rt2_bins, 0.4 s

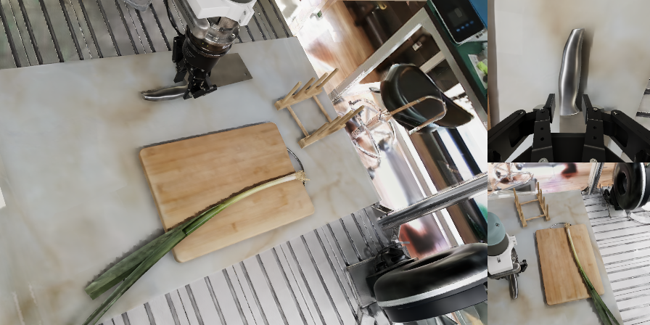R 382 7 27, 0 0 -100, -99 -12 0, 39. Camera 790 -390 759, -23 51 -83, 41 82 40

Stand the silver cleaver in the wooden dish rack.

0 128 128 122 128 128 128 140
